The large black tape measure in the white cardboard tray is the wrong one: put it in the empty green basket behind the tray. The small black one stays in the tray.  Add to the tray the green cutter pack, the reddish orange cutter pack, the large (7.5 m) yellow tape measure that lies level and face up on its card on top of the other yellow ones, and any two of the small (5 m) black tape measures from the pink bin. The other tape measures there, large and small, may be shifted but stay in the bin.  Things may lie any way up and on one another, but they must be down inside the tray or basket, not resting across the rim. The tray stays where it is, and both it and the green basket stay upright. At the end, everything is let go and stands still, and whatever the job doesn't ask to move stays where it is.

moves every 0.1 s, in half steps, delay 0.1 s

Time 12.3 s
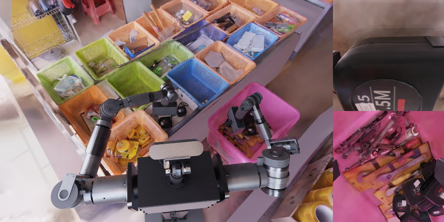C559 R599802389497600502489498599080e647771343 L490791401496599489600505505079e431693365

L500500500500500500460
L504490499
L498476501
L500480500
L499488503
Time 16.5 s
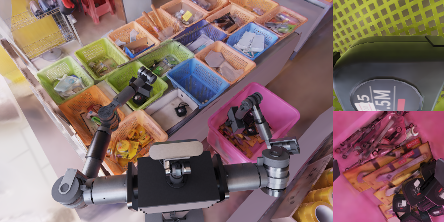C559 R599802389497600502489498599080e647771343 L448786447485598514588520457079e421713367

hold
L500500500500500500514
hold
hold
hold
hold
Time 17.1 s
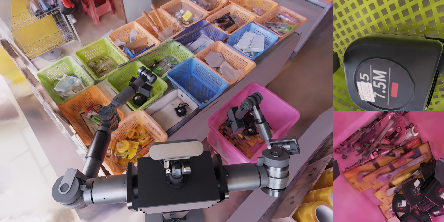C559 R599802389497600502489498599080e647771343 L448786447485598514588520457083e421712367

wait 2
L503488501
L506478504
L510474504
L510480503
L505490502
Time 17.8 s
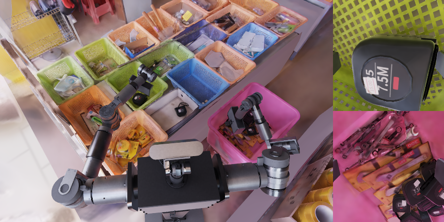C559 R599802389497600502489498599080e647771343 L448782448484598514588520457082e423710367

hold
hold
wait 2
L514476503503510503500e503484501
L545416510510534513500e506440500
L570358508514560524500e517390495
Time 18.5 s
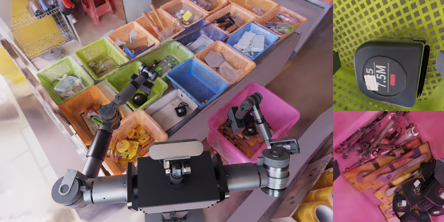C559 R599802389497600502489498599080e647771343 L450779448484598515587521455082e424709367

L565338491515572537500e516362485
L537360470510568546500e516360474
L504394466503550546500e517378467
L485436478502526532500e516424474
L493468494503510512500e504466488
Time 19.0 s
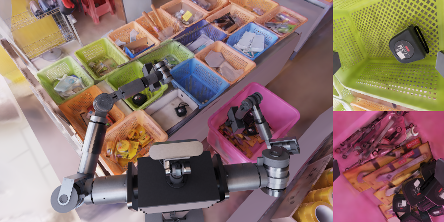C559 R599802389497600502489498599080e647771343 L462746442467588536535546419082e429677362

L497492499
hold
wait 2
L505498496498504501500e501494497
L520498481494514502500e503478490
L537498457491526506500e505456481
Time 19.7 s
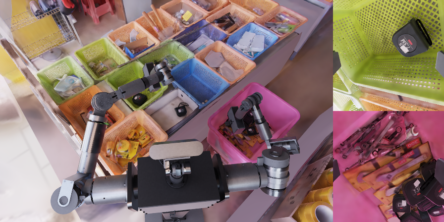C559 R599802389497600502489498599080e647771343 L463744441466587537531547417082e430673361

L541496436487534510500e506436472
L532502414481540512500e508424460
L515510397479540513500e508414451
L489516388476536516500e509412442
L464518383475528519500e514418438
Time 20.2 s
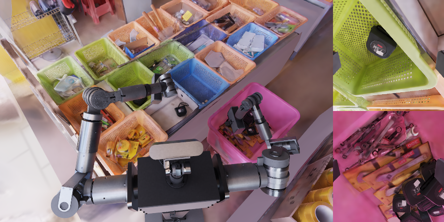C559 R599802389497600502489498599080e647771343 L472747421471590533498534406082e431657352

L447520383476520516500e512424435
L435516392477514513500e509432436
L433510408483508511500e507444443
L446506431488504507500e505460455
L466500460493502505500e504476473
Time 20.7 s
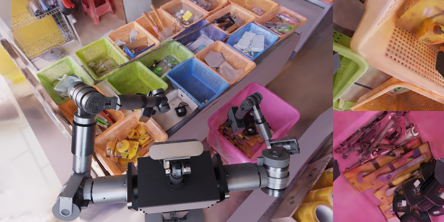C559 R599802389497600502489498599080e647771343 L457754389464592516477508403082e434639337

L486498486e502490488
hold
hold
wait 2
L494514479494500500500e505498496
L476546425483504500500e518492480
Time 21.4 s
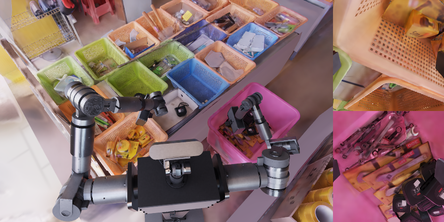C559 R599802389497600502489498599080e647771343 L454754386463592515476506403082e435636333

L453572372475504502500e533482463
L430572347471498503500e541482453
L423554363477494503500e538484455
L443530411488492503500e526490468
L473510466e512496487
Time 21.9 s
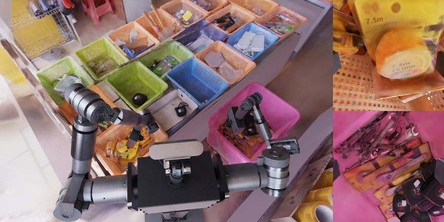C559 R599802389497600502489498599080e647771343 L442770355463593495477486404082e442632325

L493502494
hold
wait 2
L493508499501498502500
L487514499501496502500
L488510498e473506528
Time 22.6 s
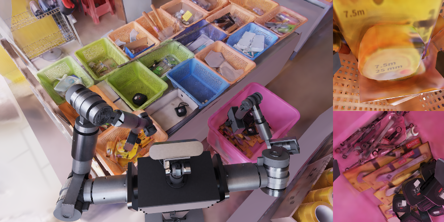C559 R599802389497600502489498599080e647771343 L438772351462592493479484403082e444632324

L493512499e463508536
L498518494
L496514495
L495512498e474510528
L493512499e464512534
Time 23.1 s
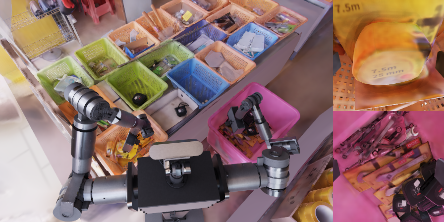C559 R599802389497600502489498599080e647771343 L436775351462592493481485403082e440634329

L496514495
L499510496
L497508499e477510522
L497510497e470512527
L498512494
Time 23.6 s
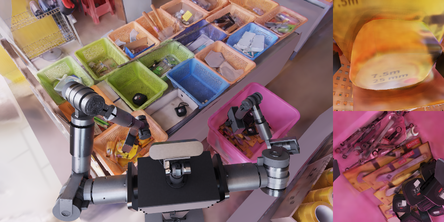C559 R599802389497600502489498599080e647771343 L434777351461592493481485403082e434636334

L497508497
L497506499
L499504498500498500460e483508516
L499502498500498500460e482508514
L501502497497500499460
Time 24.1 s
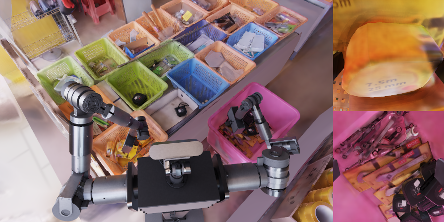C559 R599802389497600502489498599080e647771343 L434779351461592493481485403075e431638337

L500502500500500500460
L502502499500500500460
L502488499
L502476499
L501480502
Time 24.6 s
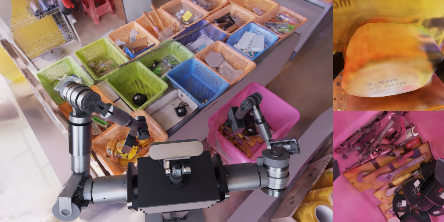C559 R599802389497600502489498599080e647771343 L434778350461592492481483403075e430638338

L501492502e477500507
Le482504509
hold
hold
hold
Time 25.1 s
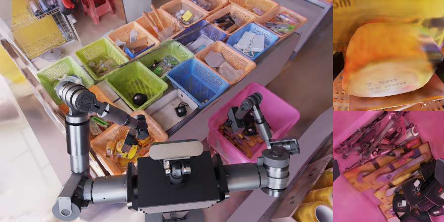C559 R599802389497600502489498599080e647771343 L434776350462592492481484403075e426636337

L525482520507496495490e493492492
L584430565522488485490e481472473
L645366599536482472490e467452451
L675314598541478462490e459444437
L655306565533482463490e461452440
L599360531520490475490e472470457
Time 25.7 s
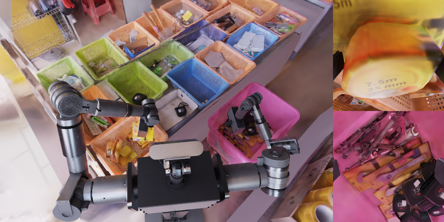C559 R599802389497600502489498599080e647771343 L463746367481598510495510401075e420629329

L541440511508496488490e488486481
L510488503
hold
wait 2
L506500510e503506507
L525504535504498500490e516522530
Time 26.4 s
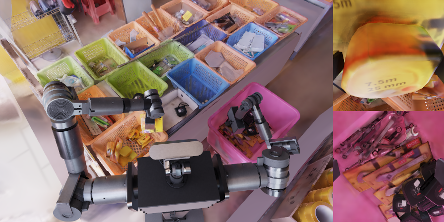C559 R599802389497600502489498599080e647771343 L473733370489598516499516401075e418627326

L546510566507494501490e532546558
L561520581507492501490e548568576
L569530586509488501490e554584582
L568536583509486501490e557594576
L562540568506486500490e552592565
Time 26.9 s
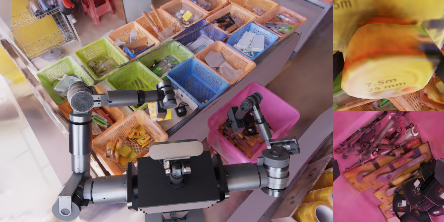C559 R599802389497600502489498599080e647771343 L485735391486596524508526404075e426639340

L547538548504486499490e543576547
L528528526502490499490e528550527
L511514506e511520511
L504504500
hold
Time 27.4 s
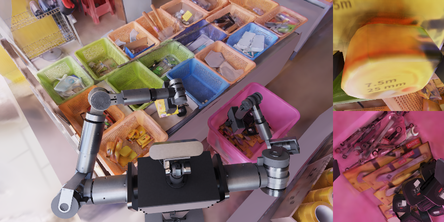C559 R599802389497600502489498599080e647771343 L493742400484595526516528406075e434655350

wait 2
L501510502495498498490e499512507
L497542503488490496490e500540526
L491582504476480494490e501576545
L488620496467472494490e503610555
L486640486461466494490e504630552
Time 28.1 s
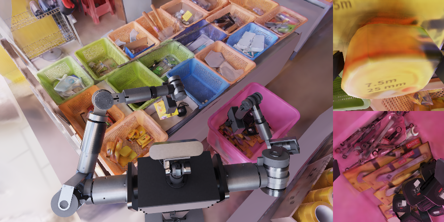C559 R599802389497600502489498599080e647771343 L492752401485598513527517405075e435665355

L484650470457466496490e506638543
L483642464462470498490e506630530
L484614461470476501490e505606517
L490574470481484501490e503570507
L498532486491494499490e503528501
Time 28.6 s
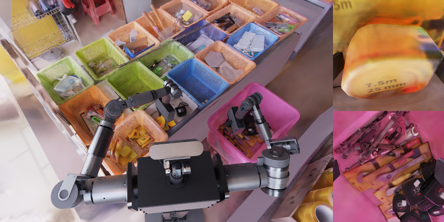C559 R599802389497600502489498599080e647771343 L487785394487597478551488415075e436694364

L500508496
hold
hold
hold
L500500500500500500514
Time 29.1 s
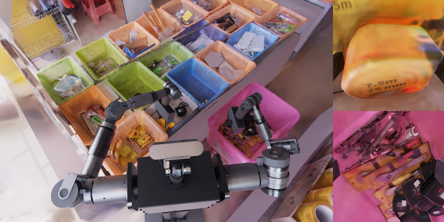C559 R599802389497600502489498599080e647771343 L487787393488596476553486416075e436697364

L500500500500500500507
hold
hold
hold
hold
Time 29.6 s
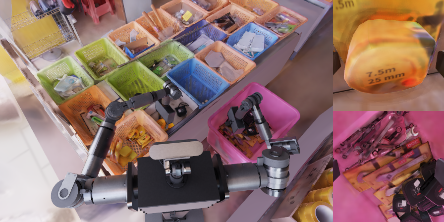C559 R599802389497600502489498599080e647771343 L487787393488596476553486416082e436695364

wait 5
L500492506504498500500e500488500
L501470519514490503500e499454496
L496442534526478505500e497414488
L486420546535470507500e493378477
L474406547540462508500e495360461
L457402543541454505500e493352445
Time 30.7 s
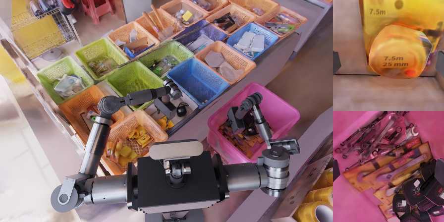C559 R599802389497600502489498599080e647771343 L488778398488599490565500424082e435681361

L444404538538452502500e493360434
L437410532533454502500e493378429
L446426522526462500500e497410439
L464452512517478500500e496444458
L485478506506492500500e497476482
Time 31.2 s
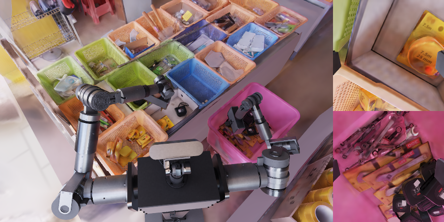C559 R599802389497600502489498599080e647771343 L475756406485598516591520463082e434649346

L496494501
hold
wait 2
L484500504503494501500e496494495
L442498517508478499500e484478487
L388494526514458498500e469460476
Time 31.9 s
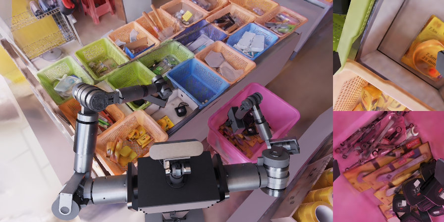C559 R599802389497600502489498599080e647771343 L471754407484597517593520470082e433644343

L339486528520440496500e456446466
L313480517522428491500e446440457
L303476497523424487500e440438449
L312478477521424483500e442442446
L338482462519428482500e445450449
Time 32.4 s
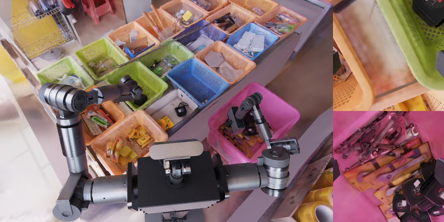C559 R599802389497600502489498599080e647771343 L428752411479595524594512533082e421632334

L381488462515444483500e455464458
L432492471508468488500e472478473
L473496487503486497500e489492489
L495498498
hold
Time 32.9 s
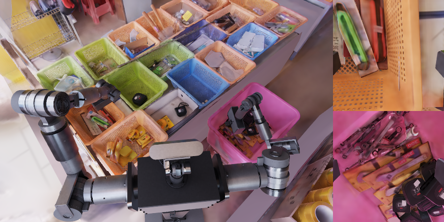C559 R599802389497600502489498599080e647771343 L406750404480595525577499564082e413625326

hold
hold
L491516499500496500500e504506509
L468558496503482501500e528522532
L441602483504468505500e557544555
L424624466506462509500e574562567
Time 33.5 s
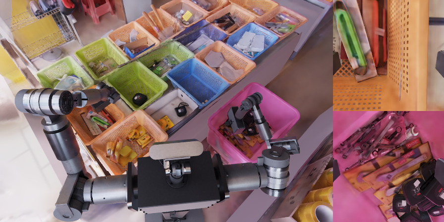C559 R599802389497600502489498599080e647771343 L404754405479594526572496569082e415626328

L425620457506464509500e576570566
L436596454504472505500e567566553
L459558467503482503500e543546532
L480524482499492503500e520520513
L495506493
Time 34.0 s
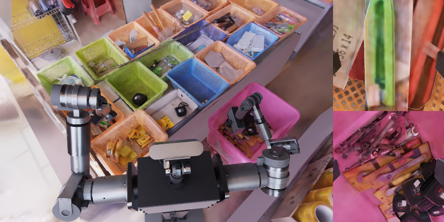C559 R599802389497600502489498599080e647771343 L387780396468592524549494587082e431641342

hold
hold
hold
hold
hold
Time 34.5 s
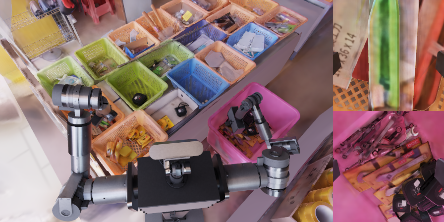C559 R599802389497600502489498599080e647771343 L387780396468592523549495587082e432641342

L494504502501500502471
L490506502501500502471
L489508500501498502489
L487508501
L490512502
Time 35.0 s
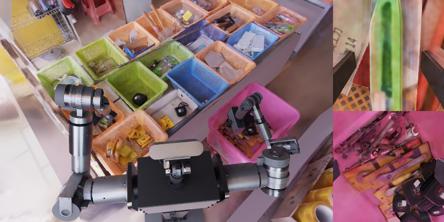C559 R599802389497600502489498599080e647771343 L385781396467591524548495587055e433643343

L494514502
L494514502
L496510501
L496510501
L497510503
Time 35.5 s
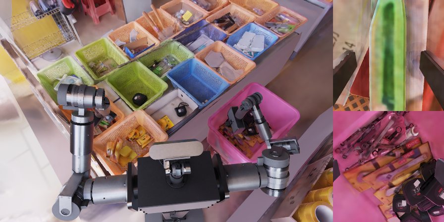C559 R599802389497600502489498599080e647771343 L384784397467591524548495588054e433646346

L496510501
L496510501
L496508501
L498506501
L500502500498500501460
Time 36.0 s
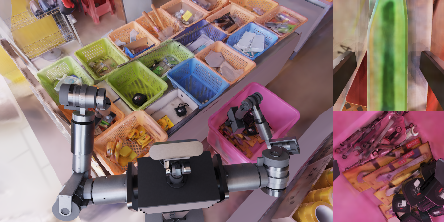C559 R599802389497600502489498599080e647771343 L383787397467591524548495588054e433648347

L500500500498500501460
L500500500500500500466
L500500500500500500468
L500500500500500500468
L500500500500500500468
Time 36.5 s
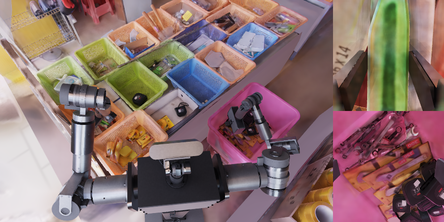C559 R599802389497600502489498599080e647771343 L383787398466591523548495587034e433648348

L500488500
L500476500
L501478502
L501490502
hold
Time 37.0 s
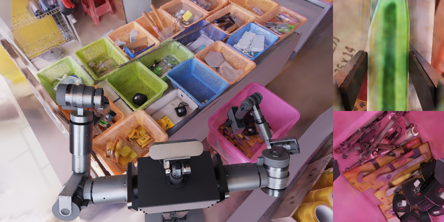C559 R599802389497600502489498599080e647771343 L383784397466591523548496588034e431644345

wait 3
L519462520500516500490e478468479
L559370560500552504490e437406424
L582284590508574514490e409370375
L566296579514558514490e423400382
L530398537510526504490e463456441
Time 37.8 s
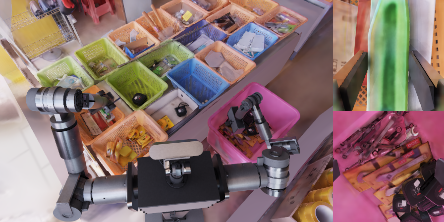C559 R599802389497600502489498599080e647771343 L392760407469589533575501567034e421630332

L506476509
hold
hold
hold
L516498509500508504490e509502501
L568492529499534513490e525506503
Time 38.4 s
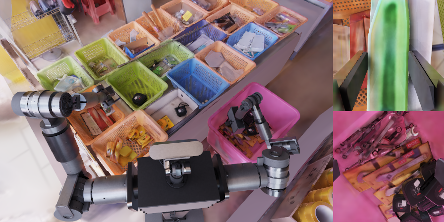C559 R599802389497600502489498599080e647771343 L397747412472587541582500557034e418624325

L637486551499568524490e540510503
L701486555500590532490e554516506
L749490540502604536490e563520507
L778496511503610535490e565524506
L783502479506604532490e561526506
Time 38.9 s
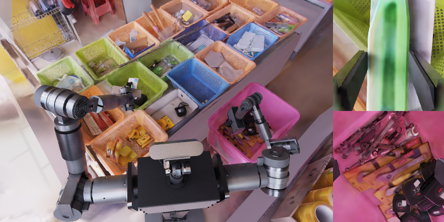C559 R599802389497600502489498599080e647771343 L437743423484581556597522495034e427627325

L761506451509594527490e555526504
L701506443507572519490e542520503
L621506458504542511490e525514503
L548504481501516504490e512506502
L509502496
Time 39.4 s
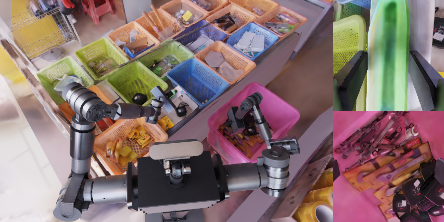C559 R599802389497600502489498599080e647771343 L495743414513576563562544434034e439632327

hold
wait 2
L499518507498498501490e502512514
L494564524494496500490e502542553
L492622538490494502490e504582591
L487668538486490503490e506616612
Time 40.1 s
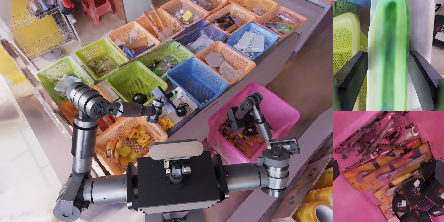C559 R599802389497600502489498599080e647771343 L495751418512578562562543434034e439638333

L487688522484490502490e506632605
L490670508486494503490e507622581
L494614496491498504490e504584548
L499552492e501536519
L499514496
